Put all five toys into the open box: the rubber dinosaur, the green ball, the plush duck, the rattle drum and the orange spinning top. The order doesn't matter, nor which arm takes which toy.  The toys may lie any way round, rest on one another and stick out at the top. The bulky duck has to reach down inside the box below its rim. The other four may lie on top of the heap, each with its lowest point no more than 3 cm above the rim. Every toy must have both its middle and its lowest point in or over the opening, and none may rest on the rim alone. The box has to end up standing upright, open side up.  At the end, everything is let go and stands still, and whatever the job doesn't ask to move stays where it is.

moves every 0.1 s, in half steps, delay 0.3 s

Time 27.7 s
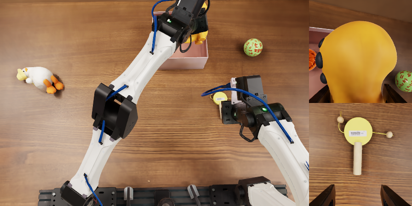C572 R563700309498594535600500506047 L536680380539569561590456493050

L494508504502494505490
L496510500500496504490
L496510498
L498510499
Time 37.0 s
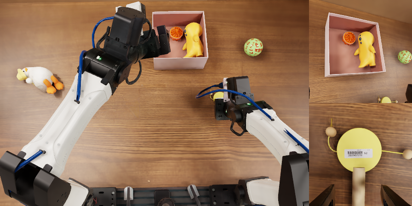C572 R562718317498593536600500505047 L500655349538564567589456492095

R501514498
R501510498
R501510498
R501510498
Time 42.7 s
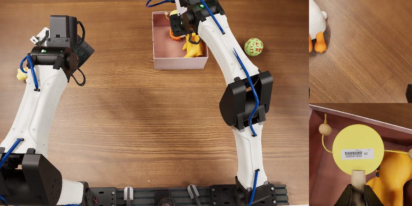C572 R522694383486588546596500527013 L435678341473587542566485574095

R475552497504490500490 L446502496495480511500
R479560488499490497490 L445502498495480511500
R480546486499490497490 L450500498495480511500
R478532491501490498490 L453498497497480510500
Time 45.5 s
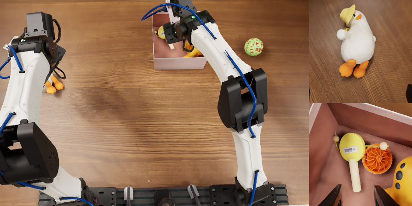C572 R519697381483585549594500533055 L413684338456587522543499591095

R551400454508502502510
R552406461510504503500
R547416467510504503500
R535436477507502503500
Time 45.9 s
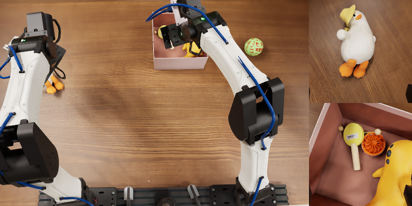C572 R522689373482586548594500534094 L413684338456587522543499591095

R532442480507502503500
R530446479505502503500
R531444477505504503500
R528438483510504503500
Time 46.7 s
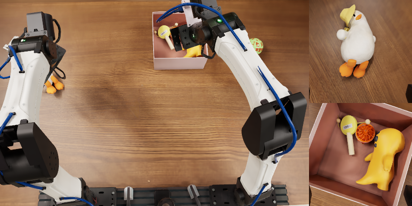C572 R529679366482585549594500535094 L413684338456587522542499591095

R525450485508504502500
R521454488508504502500
R520458492508504502500
R520460492507504503500
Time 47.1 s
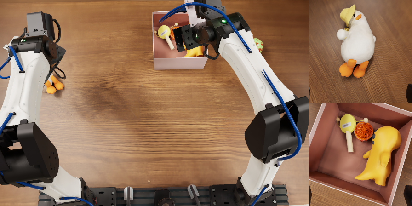C572 R530677364482585549594500534094 L413684338456587522542499591095

R519460493507504503500
R519458493508504502500
R515462496508504502500
R511476496
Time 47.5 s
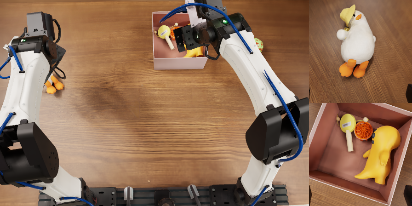C572 R531677364482585549594500534094 L413684338456587522542499591095

R507494499
R504508500
R502510501
R502508501
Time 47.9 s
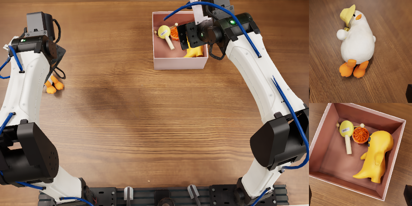C572 R532671363481583553594500533094 L413684338456587522542499591095

R501506503
R501506503
R501506503
R499506502
R499506502
R499506502
R499506502
R499506502
R499506502
R499506502
R499506502 L488516507
R500504500 L476532513
L464550514
L460572505489502499500
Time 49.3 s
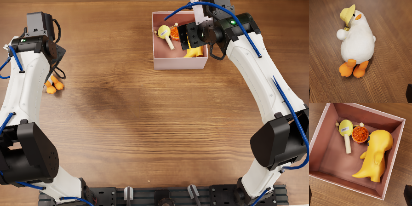C572 R532671363481583552594500533094 L413684339456587523542498591095

L464590500483504498500
L467600495479506498500
L472598493479506497500
L476594490481506498500
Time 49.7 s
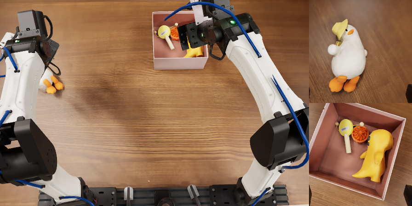C572 R532672363481583552594500533094 L406686344454584528540492591095

L481592489481506498500
L486592487481506498500
L491592482482504496500
L494592480482504496500
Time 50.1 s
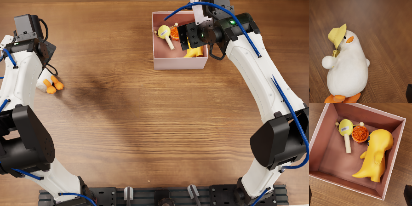C572 R532672363481583552594500533094 L401693346454584528541493591095

L495586478482504496500
L497584479484504497500
L500572478484504497500
L501570476482502496500
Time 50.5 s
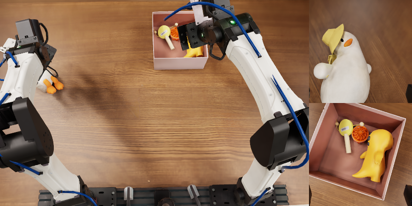C572 R532672363481583552594500533094 L400700348454584528542493591095

L501568476484502497500
L498566477484502497500
L499566475484502497500
L499566475484502497500
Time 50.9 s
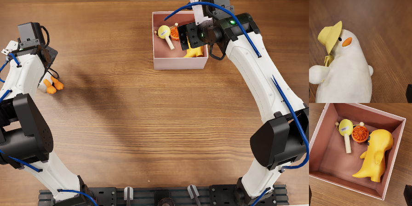C572 R532672363481583552594500533094 L399704348454585528542493591095

L501564474484502497500
L502564472484504497500
L500564473484504497500
L500562473484502497500
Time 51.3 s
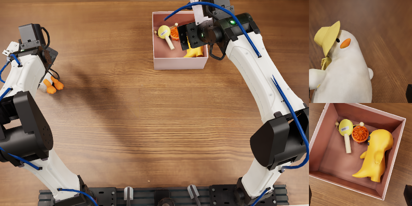C572 R532672363481583552594500533094 L399706349454585528542493591095

L502560472482502496500
L504558473482502496500
L504556473484502497500
L504554473484502497500
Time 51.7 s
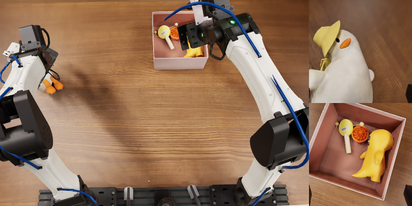C572 R532672363481583552594500533094 L398707349454584528542493591095

L504554473484502497500
L503548475486502498500
L502538481488502497500
L504522491495502497500
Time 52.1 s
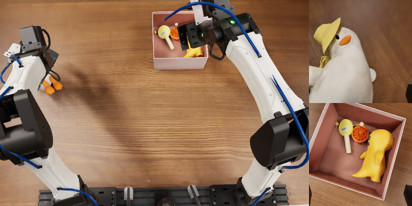C572 R532672363481583552594500533094 L398709348454585526542495591095

L501496503
L497484505
L497484505
L497484505
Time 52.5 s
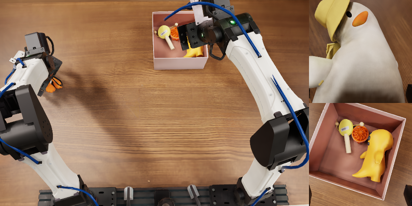C572 R532672363481583552594500533094 L399716344456588520543500590095

L498484504
L498484504
L498486504
L498486504
L498486504
L498488504
L499492502
hold
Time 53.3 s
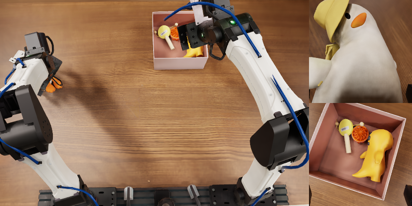C572 R532672363481583552594500533094 L399715345456587521543500590095

hold
hold
L500500500500500500460
L500500500500500500460
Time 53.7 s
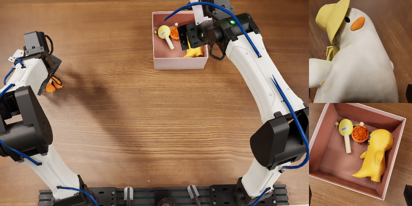C572 R532672363481583552594500533094 L399714345456587522543499590095

L499500502500500500460
L500500500500500500460
L500500500500500500460
L500500500500500500460
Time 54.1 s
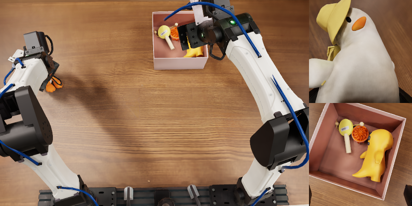C572 R532672363481583552594500533094 L399714345456587522543499590064

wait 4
R522510504497502501500 L497476505506500501490
R544520506494506499500 L497452510512500503490
R561526507492508498500 L509426509512502503490
R564528506492508498500 L520414505508504502490
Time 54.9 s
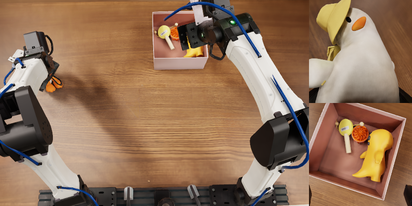C572 R533672363482584552594500533094 L399714345456587522543499590064

R551528505494504499500 L522422504505506503490
R545528504493502501500 L544434524510512503490
R542528505493500501500 L564444533509518504490
R543526507493500501500 L579452534505522503490
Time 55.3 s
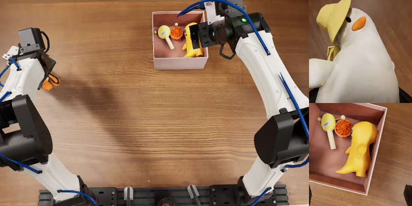C572 R545676364487586550597500525094 L400703344455586525544497590064

R544526506493502501500 L584462534505522503490
R540526504493502501500 L583466536507522503490
R539526503495500502500 L583468536507522503490
R539526503493500501500 L583472536507522503490
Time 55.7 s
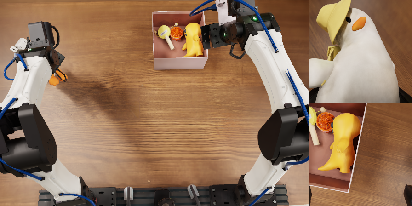C572 R554679365490587547598499521094 L412697347457585532553495584064

R539526506492500503500 L581472535507522503490
R537524507494500504500 L576470535507522503490
R535518510496500503500 L578468536507522503490
R533510509499500502500 L582468537509522504490
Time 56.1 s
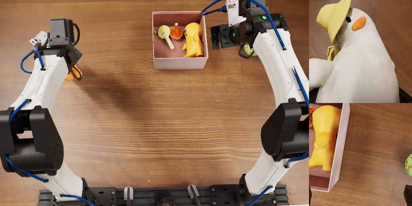C572 R562684365493590544598499517094 L426695351461584539564494577064

R528508511499500502500 L575472534507520503490
R530510512498500504500 L577476533505520504490
R531512513498500504500 L579478534505522504490
R529504514499500502500 L570488529503520504490
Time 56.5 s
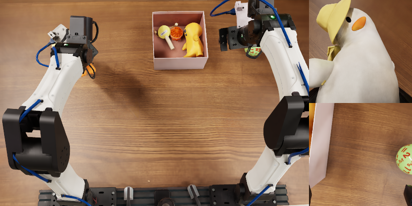C572 R569687365495591541599499514094 L439692355465582546573493568064

R528498516501500503500 L573498529500520504490
R528494520504500502500 L576502530500520504490
R525492521 L568508529498518504490
R526496519504500502500 L571512528496520505490
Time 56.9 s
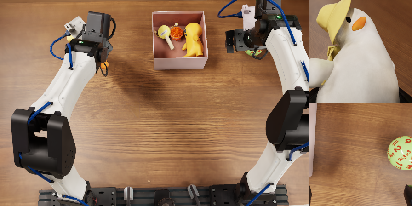C572 R575692365496593537599500511094 L451687359470579553580491559064

R528496520503500504500 L575512529496520505490
R519494520 L563514526496518505490
R522494519504498502500 L570514525497518505490
R522494519504498502500 L576514528497520505490
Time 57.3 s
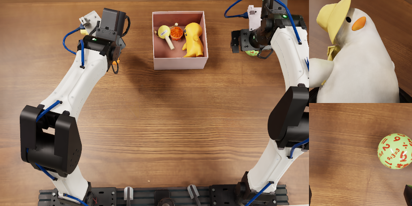C572 R580693365497593536600500509094 L462685363475578558586491550064

R515490519 L560516522496516505490
R517492519504500502500 L563516522496518505490
R520494519 L566516523496518505490
R521494521504500502500 L579514529497522505490
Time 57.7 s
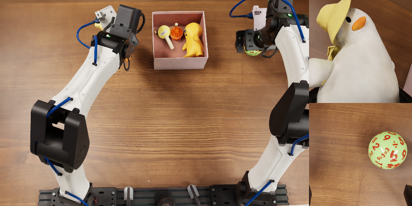C572 R585695366498594534600499507094 L473683366480576561591491542064

R524496518 L587516527497524505490
R519492520504500502500 L584518525495522506490
R515492519 L579518525495522506490
R513490520 L576518526496520505490
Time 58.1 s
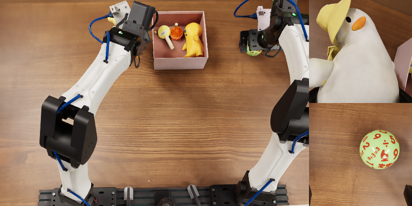C572 R588697366499594533600499505094 L483681369484575564594492533064

R514490518 L574520522496520505490
R509488518 L570520521496520503490
R505486518505498503500 L569524518496520503490
R499486520505496503500 L567524517496520505490
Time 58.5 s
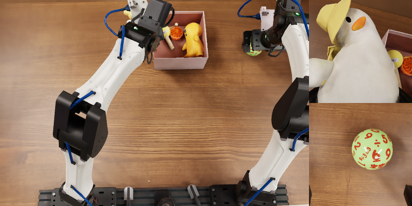C572 R591698366499595532600499504094 L494679372489574566597494524064

R498486519505496503500 L566526516494518504490
R497486516505496503500 L562528514494518504490
R497486516505496503500 L559528515495516502490
R496488513505498503500 L554530513495516502490
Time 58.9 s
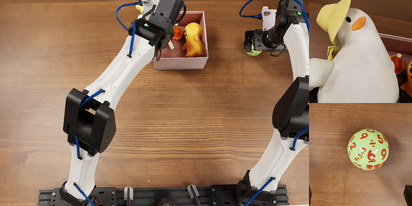C572 R592698367500595532600499504094 L502677375493573568599495516064

R498494508 L552530512495514502490
L541534507493512501490
L539534506493512501490
L537534507493510501490
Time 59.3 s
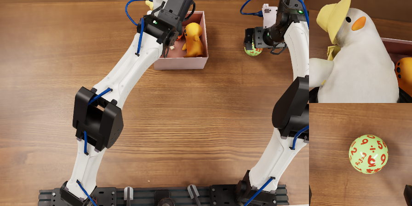C572 R592696368499594533600500505094 L507677377496572569599495511064

L535534506495510502490
L536534504495510502490
L538534505495510502490
L533534505493508501490
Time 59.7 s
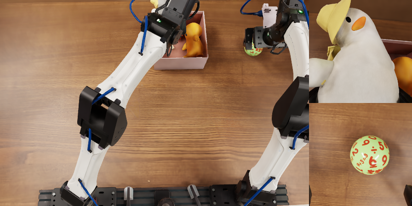C572 R591696369498594534600501505094 L511676378498572569600496508064

L531536504493508501490
L531538504493510501490
L530538503493508501490
L526538501493508501490
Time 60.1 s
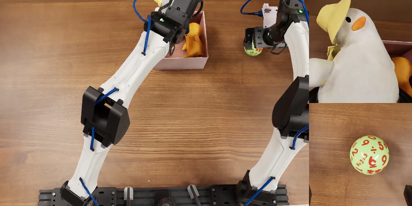C572 R591696369498594534600501505094 L513675378499572570600496506064

L524538501493506501490
L522538500493506501490
L521538502493506501490
L521538502493506501490
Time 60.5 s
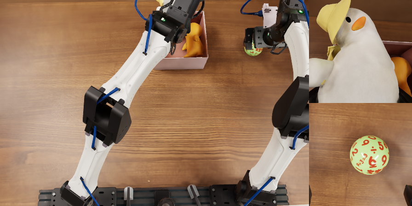C572 R591696369498594534600501505094 L514675379500572570600496504064

L518534500493506501490
L512522499
L504504500
L502494501
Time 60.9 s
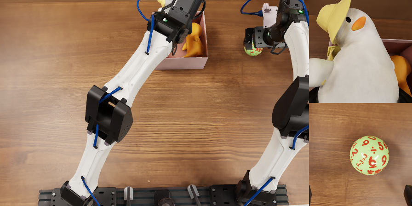C572 R591696369498594534600501505094 L516680379501574568600497502064

L500492500
L499492502
L499494502
L499494502
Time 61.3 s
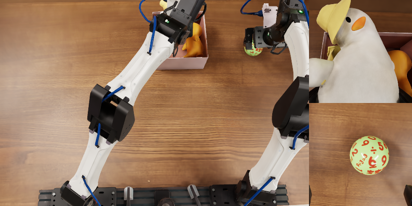C572 R591696369498594534600501505094 L517681379501574567600497501064

hold
hold
hold
hold
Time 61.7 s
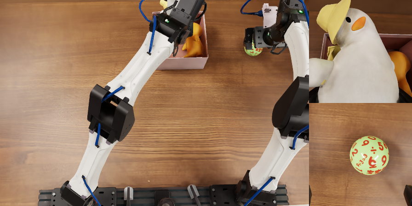C572 R591696369498594534600501505094 L517680379502574567600497501064

L498524499496498503490
L498546499494500504490
L498568499493500505490
L497592496488500506490
L495604493487500509490
L495600493488500506490
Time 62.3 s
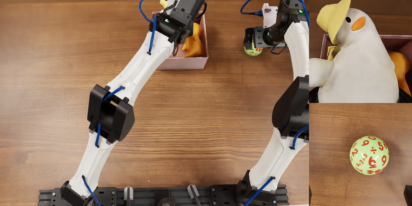C572 R591696369498594534600501505094 L518681380502573568600496501064

L493590492490500506490
L491582491491500505490
L493572492493500505490
L491568491493500505490
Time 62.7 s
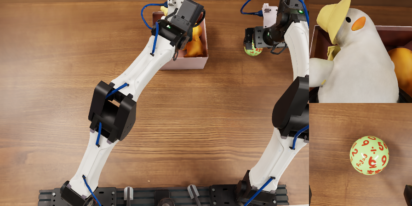C572 R591696369498594534600501505094 L518692380501575566600497501064

L491562491493498505490
L491558491491498505490
L491550491493498505490
L491544491494498504490
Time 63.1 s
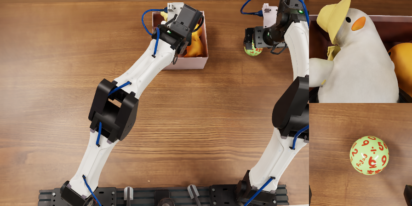C572 R591696369498594534600501505094 L518697380501575566600497501064

L491540491494498504490
L489538490493498505490
L491536491494498504490
L491536491494498504490
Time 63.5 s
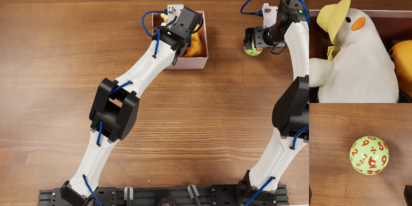C572 R591696369498594534600501505094 L518699380501575566600498501064

L490532493494498504518
L494520495496498503518
L496510498497500501515
L496502500
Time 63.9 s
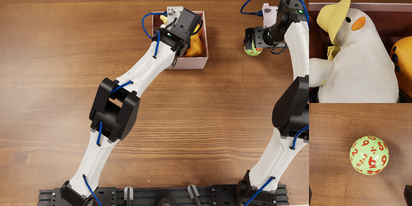C572 R591696369498594534600501505094 L517702379500576565600499501065

L497478501504500497500
L501456503507500495500
L502426496510500494500
L502396492512500493500
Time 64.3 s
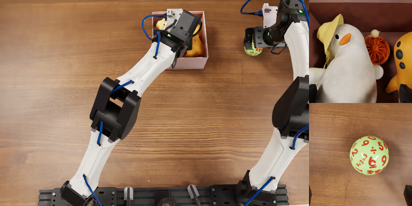C572 R591696369498594534600501505094 L517703379500577564600499501081

L501372465512500493500
L503352439513500491500
L508368451513498491515
L510376438513498491515
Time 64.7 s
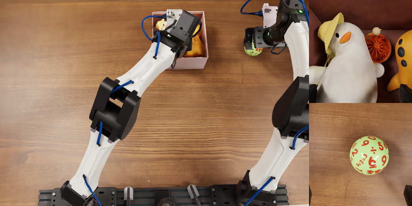C572 R591696369498594534600501505094 L516701377499578563600500501081

L502392423510498494507
L498400412507498495500
L503392421511498492500
L501408452511496492500
